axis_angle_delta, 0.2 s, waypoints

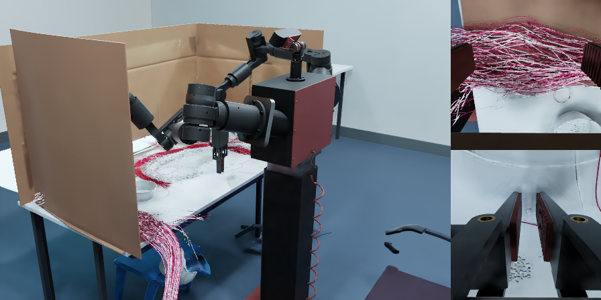R 395 -169 16, 1 0 -100, 9 -100 0, 13. L 372 477 193, -1 3 -100, 100 2 -1, 86. Camera -817 1438 848, 56 -76 -34, -81 -59 0

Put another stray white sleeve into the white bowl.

right position: 0.0 0.0 0.0; rotation: -0.89 -0.36 -0.29 0.1; gripper: 0.8
left position: 0.0 0.0 0.0
